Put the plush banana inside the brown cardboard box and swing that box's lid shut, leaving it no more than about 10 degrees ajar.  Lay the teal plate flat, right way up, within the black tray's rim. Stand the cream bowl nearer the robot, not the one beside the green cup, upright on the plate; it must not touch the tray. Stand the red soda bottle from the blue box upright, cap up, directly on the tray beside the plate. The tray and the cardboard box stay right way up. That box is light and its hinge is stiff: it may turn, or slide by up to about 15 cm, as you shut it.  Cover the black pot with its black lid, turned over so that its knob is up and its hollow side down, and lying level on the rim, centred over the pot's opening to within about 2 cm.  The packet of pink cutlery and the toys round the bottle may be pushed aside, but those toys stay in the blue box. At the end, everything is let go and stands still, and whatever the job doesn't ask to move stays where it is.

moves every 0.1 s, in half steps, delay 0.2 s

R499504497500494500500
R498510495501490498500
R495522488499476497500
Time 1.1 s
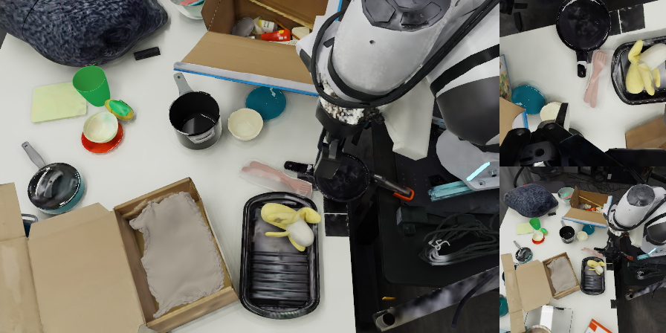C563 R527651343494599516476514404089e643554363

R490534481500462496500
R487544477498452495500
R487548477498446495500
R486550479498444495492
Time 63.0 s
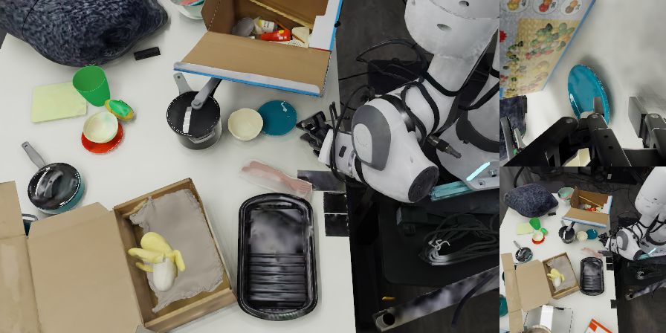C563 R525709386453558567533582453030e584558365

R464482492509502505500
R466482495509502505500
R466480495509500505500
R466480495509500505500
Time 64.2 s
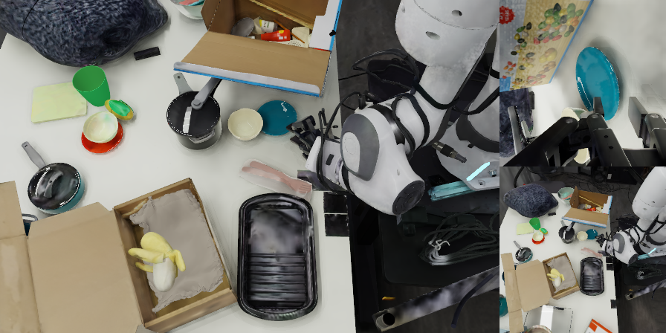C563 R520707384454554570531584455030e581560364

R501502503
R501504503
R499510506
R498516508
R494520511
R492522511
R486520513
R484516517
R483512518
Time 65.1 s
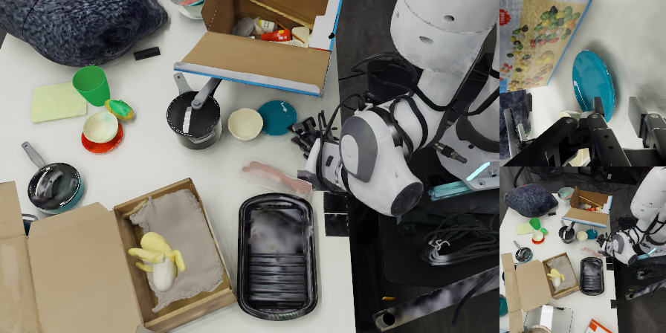C563 R520709385455554571532584456030e579561363

R483508518495500504500
R485508519495500504500
R485508519495500504500
R486508517494500503500
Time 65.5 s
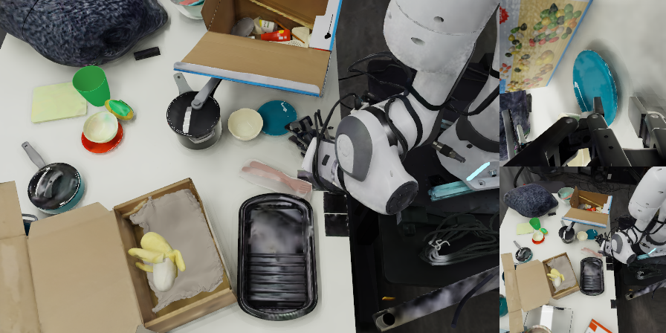C563 R519710386455554571532584457030e578562364

R486510517494500503500
R487510516494500503500
R487510516494500503500
R489510512494500503490
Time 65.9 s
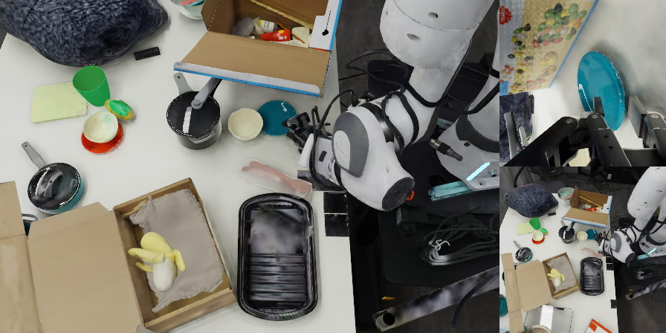C563 R518710389454553571531585457030e577562365

R489510512492500502490
R491510509493498501486
R493510505493498501494
R494510503493498501490
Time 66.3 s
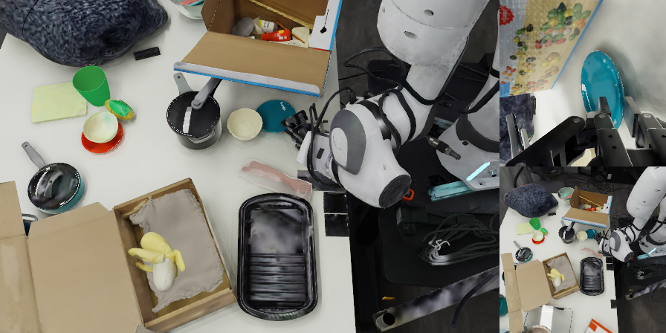C563 R517709390454553572531585457019e577562365

R495510502493500501495
R495508502493500501493
R496506503495500502500
R498504504
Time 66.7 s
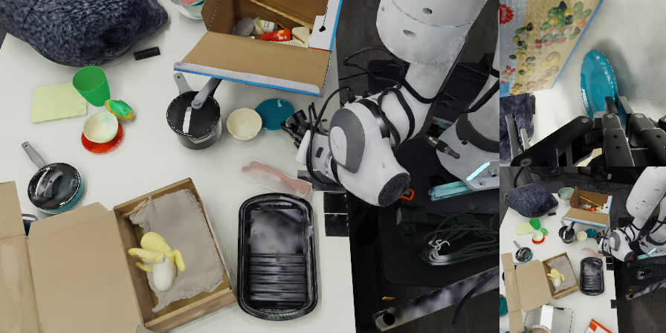C563 R516710390454553571531585457008e577562365

hold
R501502498497500501495
R501500498499500502495
hold
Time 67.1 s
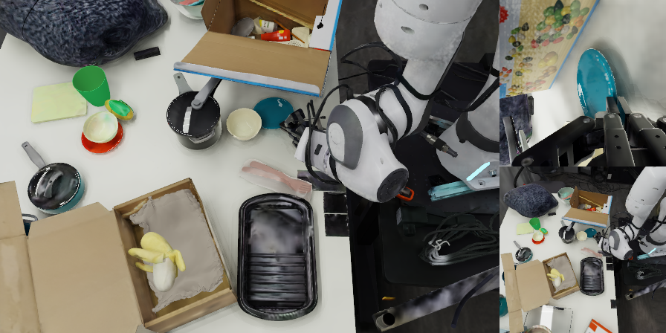C563 R515710391454554570531584455006e577562366

hold
hold
hold
hold
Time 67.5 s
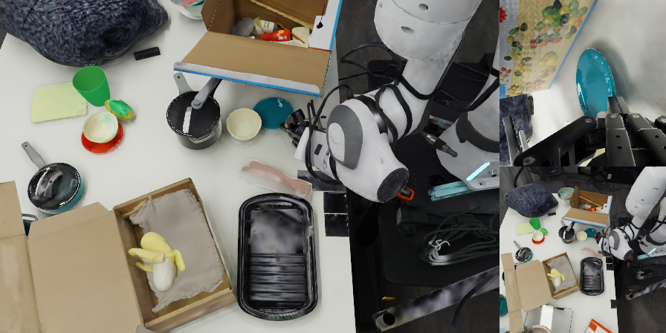C563 R515710391454555570530584455003e577562366

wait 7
R509498500
R517494502
R536488497501498498498
R555480491504496497498
R562470465506488497498
R563460441507482495498
R553456440509482496498
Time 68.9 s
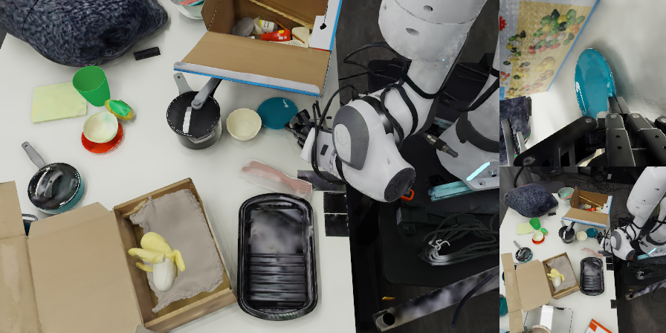C563 R519711390453555569532584456003e578561366

R531448430509478496498
R513444425510474494497
R502444424511472492498
R489444419507468490498
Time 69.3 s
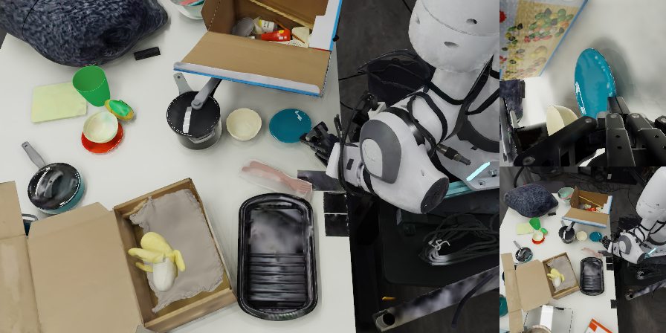C563 R527709380448555565539583461004e584559362

R481446417506466489497
R477450420501468489498
R473448420499466488498
R470448416498464487498
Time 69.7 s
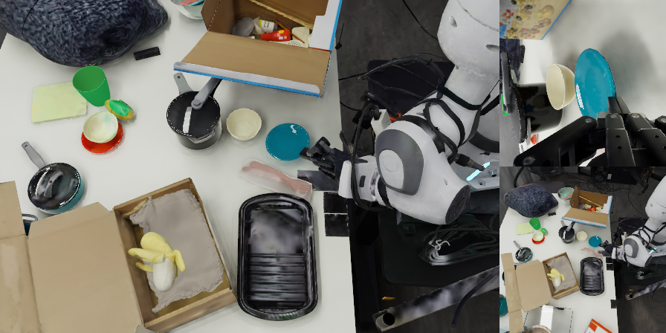C563 R525704367440556557548583470004e591556361

R468450419498466487498
R468448415495464488498
R468448408494460486498
R470452416495464488498
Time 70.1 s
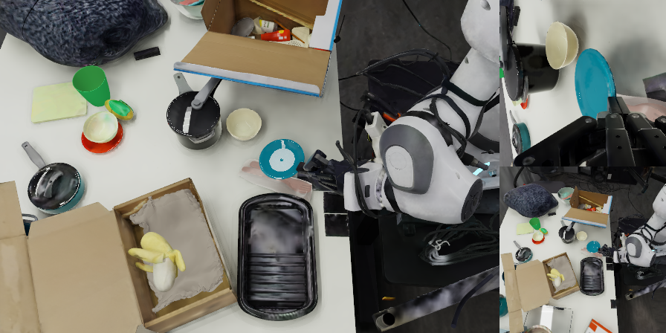C563 R522700356435561546557579477003e598553362

R474452413495462488498
R478456411493462487498
R483460423493466487497
R486464420493464487498
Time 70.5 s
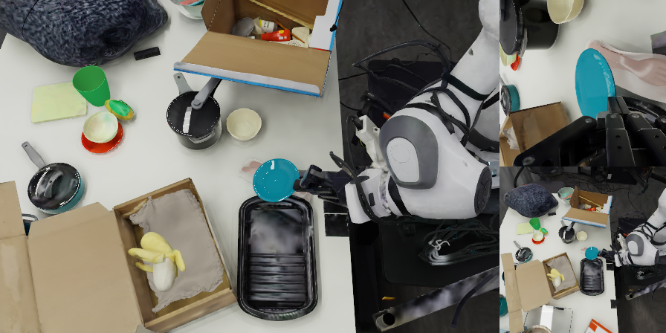C563 R519696343433567532566574485004e604552363

R489470415493462487498
R488474425492468489498
R488484421492466489498
R487492414492464489498
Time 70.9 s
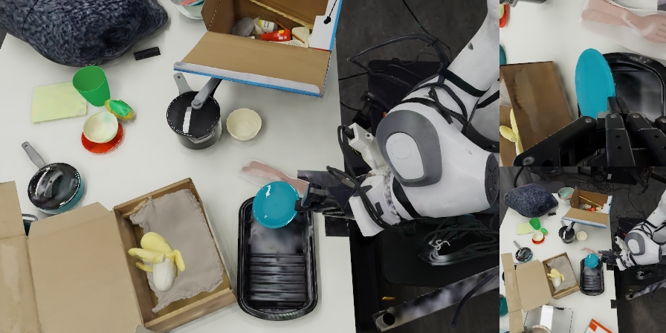C563 R519693331433573517573568494003e607551364

R489498419494466490498
R484510423493468492498
R483520430495472493498
R481524433494476494498
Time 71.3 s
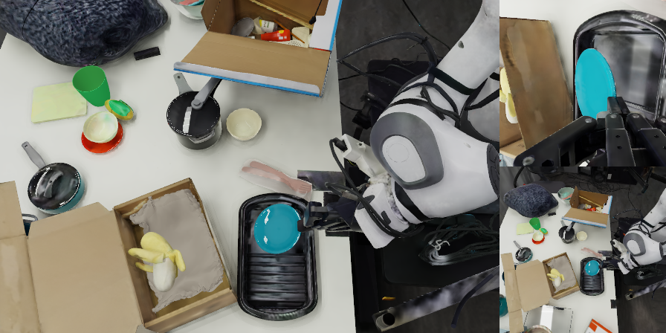C563 R520692321435576504576565503003e606551364

R483522439494480494498
R486518442493484496498
R486512449493488496498
R488508455493490496498
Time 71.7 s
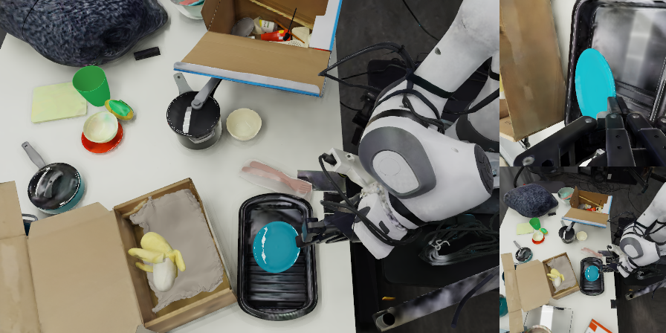C563 R519696315437577496576563512003e600553362

R489506458494490499498
R488504459494492499498
R488504459494492499498
R488504459494492499498
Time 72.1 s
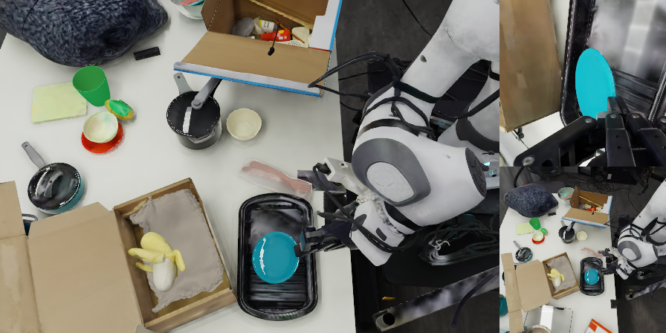C563 R518698311438578492576563515003e596554361

R489502465494494499498
R490498472496496498498
R491496475
R492494477
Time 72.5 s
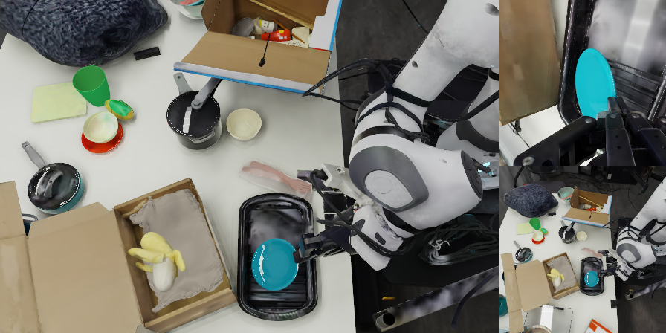C563 R518699309438578489576563516003e594555360

R491492479
R493492480
R493494483
R495496488
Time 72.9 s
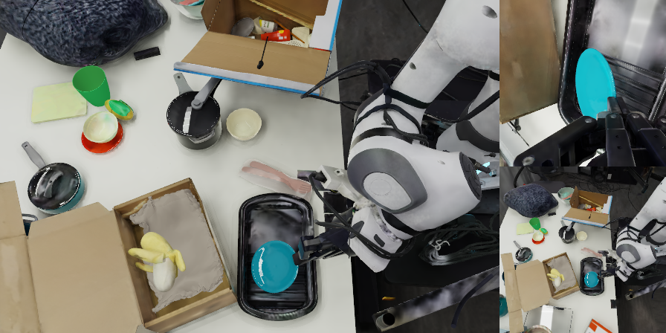C563 R517699307438578489576563516003e593555360

R498500495
hold
hold
hold
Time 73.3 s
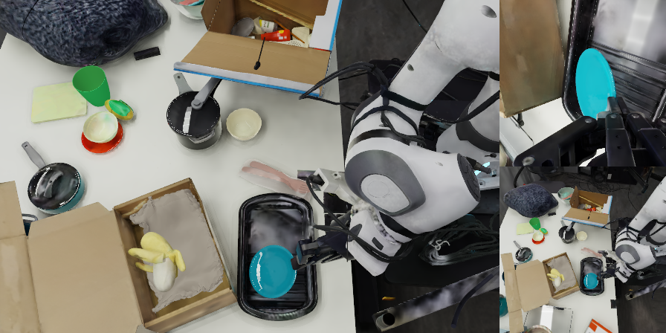C563 R517699305439578487576563516003e592555360

hold
hold
hold
R501504503
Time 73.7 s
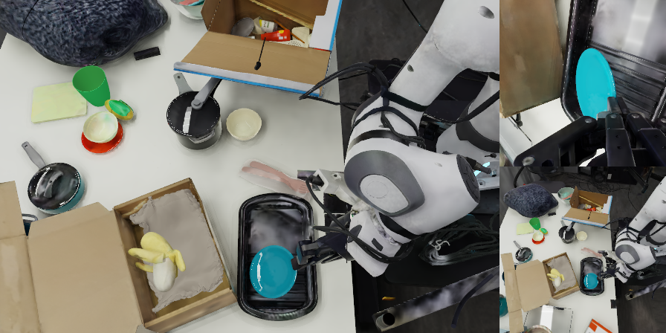C563 R517699305439578488577562516003e592555360

R499510502
R499522502
R497532501
R495530502
R491526500
R490516497
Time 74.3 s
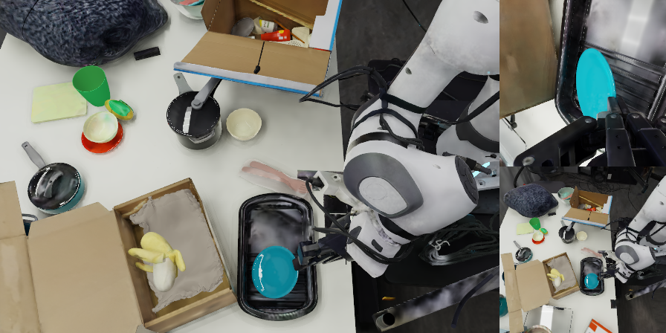C563 R518701306440579488577561517003e591556360

R492510498495502504498
R494508499495502504518
R494508499497502505518
R494508499498502504516
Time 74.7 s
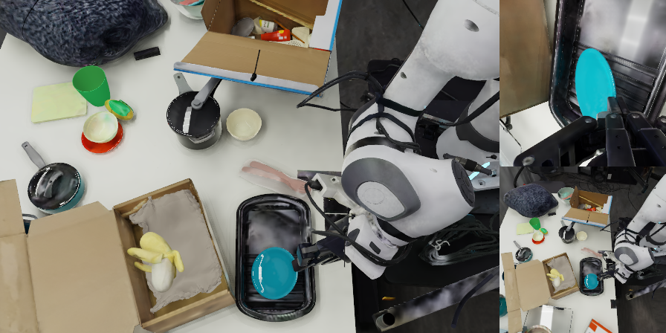C563 R517703306440579488577561517004e589557359

R492504498498500504506
R494502499
R494498499
R496498500
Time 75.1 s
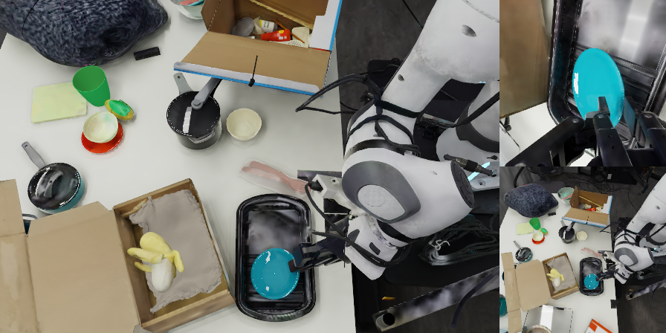C563 R517704306440579488577562517021e588557359

hold
hold
hold
hold
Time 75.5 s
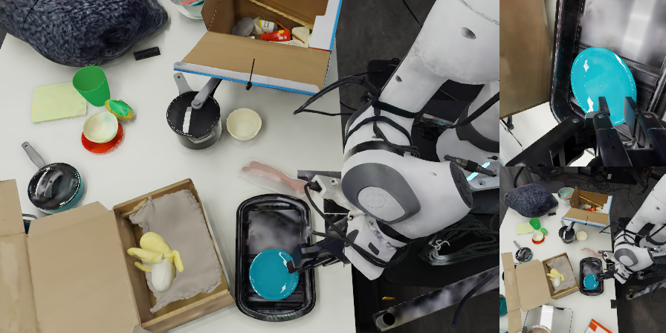C563 R516704305439578487576563516021e587558359

R500504504
R500508504
R500516504
R503524504
R512512504
R522498505
R527478505
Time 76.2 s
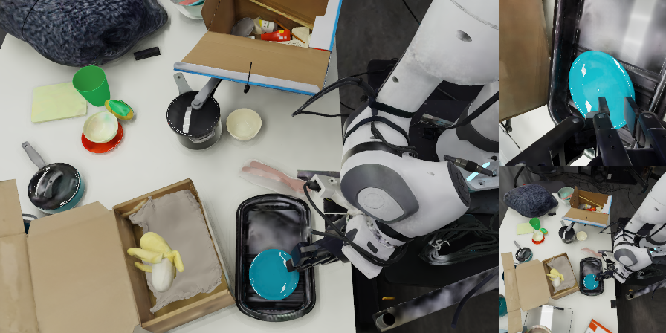C563 R516706306439578487576563517021e586558359

R531462510
R529462513
R526466514
R522474514
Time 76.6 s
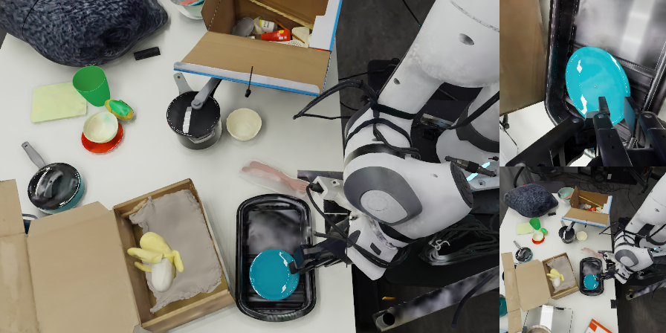C563 R518705305439578486576563517021e587558358

R520482513
R518486512
R517488511
R513486509
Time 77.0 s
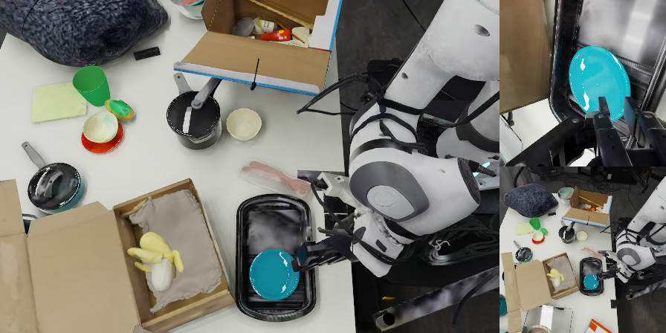C563 R519703306438578486576563517021e590556359

R508488506
R504492505
R501496503
hold
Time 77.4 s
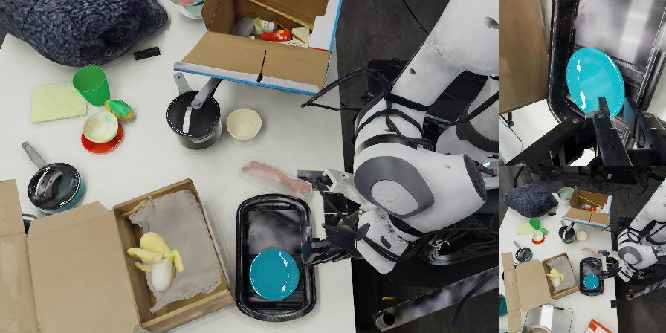C563 R521702307439578487577562516021e592555360

R498504499
R498506499
R498506499
R498506499
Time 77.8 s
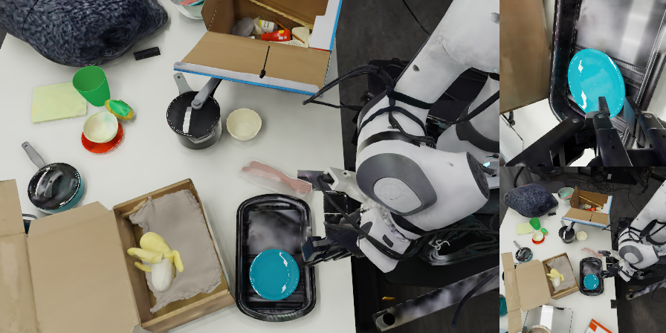C563 R521701307439578487576563516021e593555360

R498506499
R498506499
R499506497
R499506497
R500504496
R497504496
R497502496
R496500495
R496500495
R496498495
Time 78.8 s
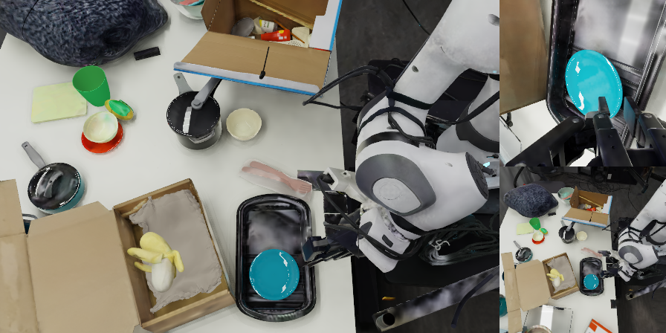C563 R521702307439578488577562517021e593555360

R496500498
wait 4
R496492507499504502500
R495486513499508502500
R486478534497522501500
R480470550497534501500
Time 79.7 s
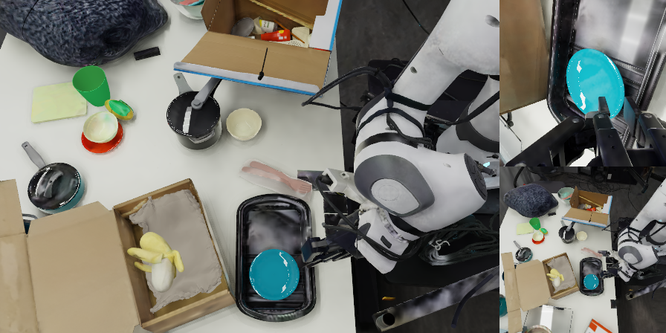C563 R521702307439578487577562516021e593555360

R474466570497546501500
R472464582497552501500
R473468592497556501500
R477474597499556502500
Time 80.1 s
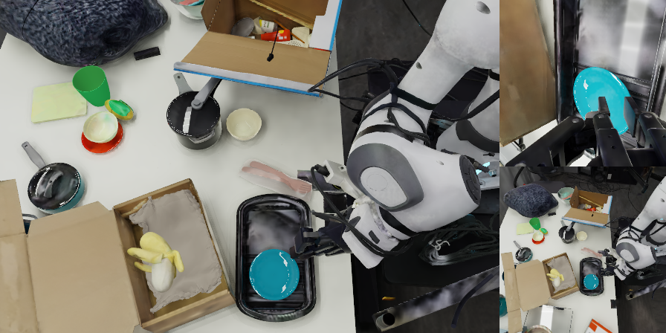C563 R517700312439579496579561502021e593555361

R480480596499558502500
R483486595500558500500
R483488591500558500506
R483492586501556498506
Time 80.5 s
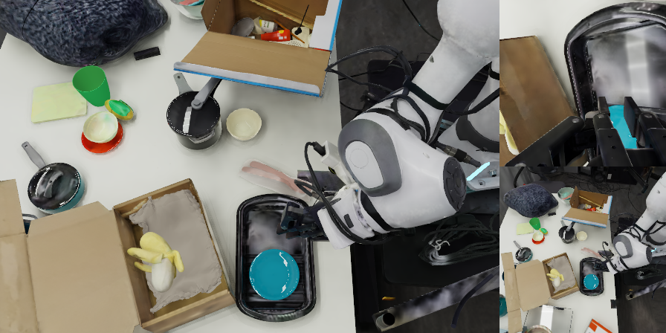C563 R511698323441580511577560478021e595554363

R482492584501556498505
R479494577501556498500
R476496574501556498500
R476502571502558496500
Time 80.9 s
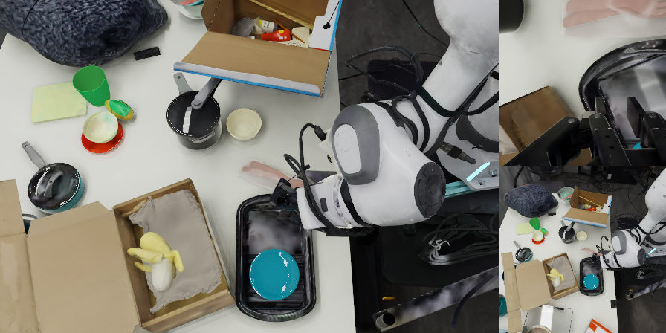C563 R508698334448581526569559457027e594554363

R475508568500558496500
R475514568500558496500
R476516566499556493500
R476516566499558493500
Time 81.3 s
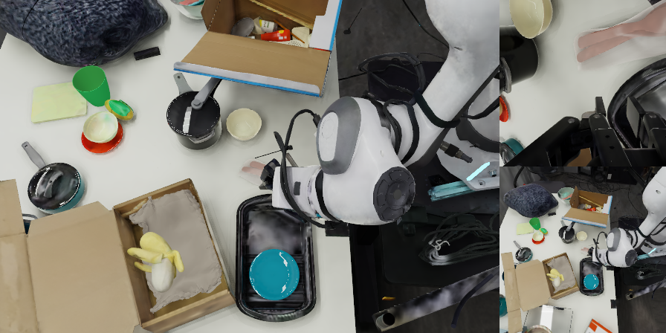C563 R504697344457582539554558439027e592555364

R474516565499558493500
R474516565501558494500
R474516565501558494500
R474516565500560496500
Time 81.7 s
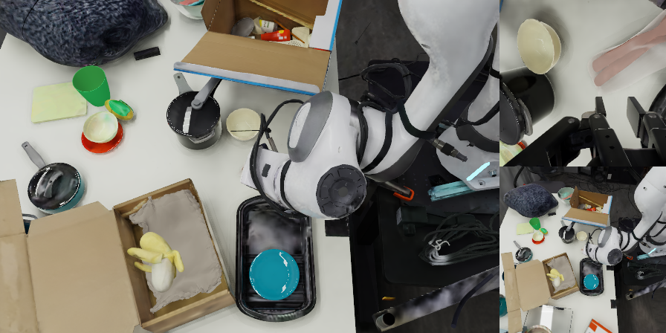C563 R500698353472583548536556425027e586557364

R476516566498560495500
R477516565500556496500
R482514550499546497500
R487512541499538497500
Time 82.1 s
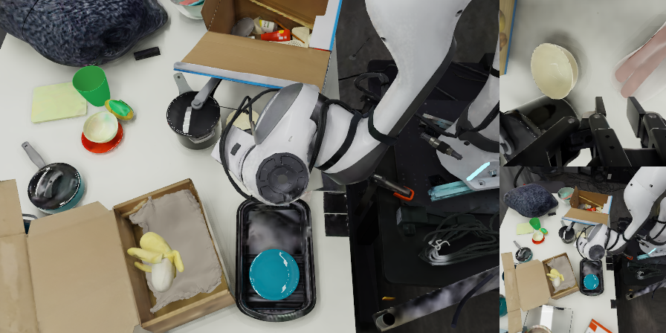C563 R495699363487584553516554417027e580560365

R494510533499534497500
R497508530502530496500
R499506527502528496500
R501506523502524496500
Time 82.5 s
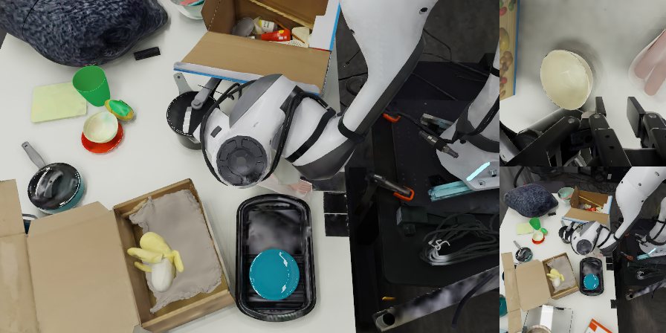C563 R491700370497585553502553415027e575563367

R505506516502520496500
R505504516502520496500
R505504516502520496500
R505504516501520498500
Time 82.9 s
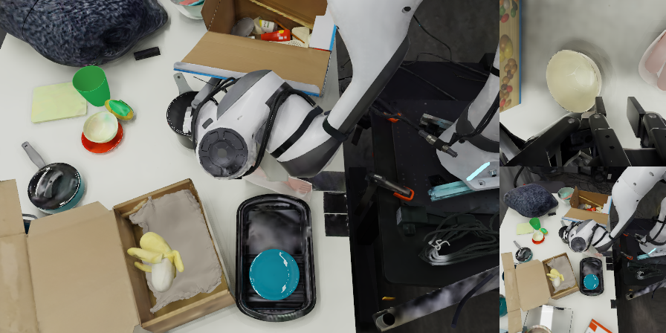C563 R490701373502585553496553415027e572565368

R506504514501518498500
R510504510502514496500
R513502505502510496500
R512502502502510496500
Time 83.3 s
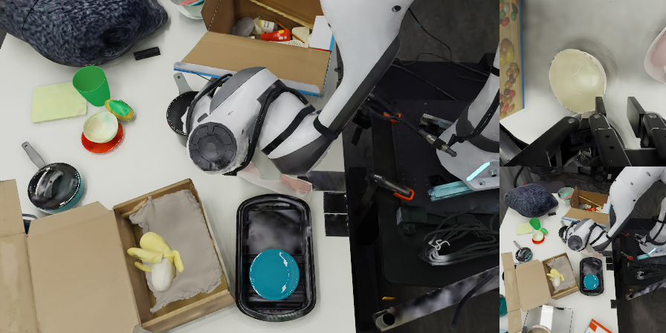C563 R488701375504585552491552415027e571566368

R513500500502508496500
R515500501502508496500
R512500499501506498500
R508500498
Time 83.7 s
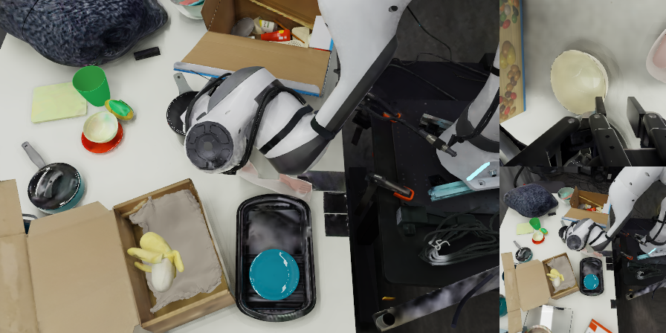C563 R489702376506585552490553416027e570566368

R504500497
hold
hold
hold
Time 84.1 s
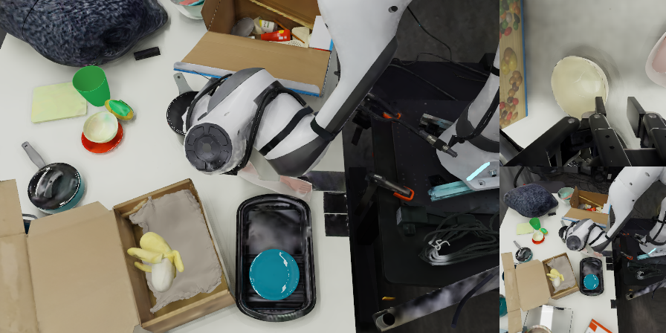C563 R490702375507585553488553416027e570566368

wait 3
R501506503
R502510508
R503520515
R503528520
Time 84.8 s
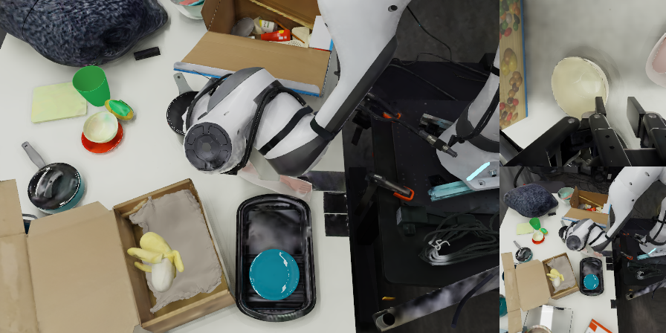C563 R490702376508585553488553416027e570566369

R502530522
R499528520
R495526518
R493522517
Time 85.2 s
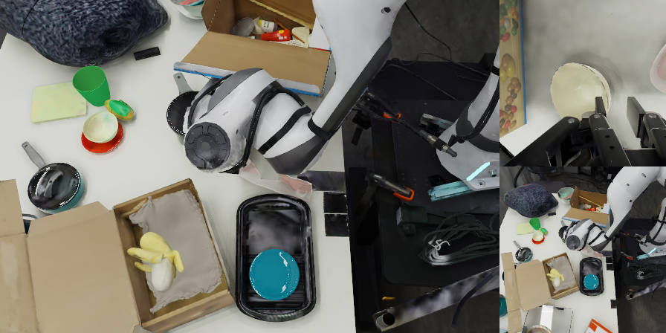C563 R491705378510585552488553416027e569567369

R494522515
R495516513
R495516513
R495514513
